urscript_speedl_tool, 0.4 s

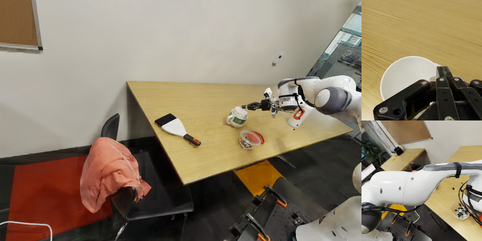R 610 534 1087, -72 57 38, 51 8 85, 3. Camera 671, 17 57 81, 96 -28 0

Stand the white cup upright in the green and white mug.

speedl(in_tool([-0.002, 0.002, 0.002, -0.01, 0.00, -0.01]), a=5)
rq_move(255)
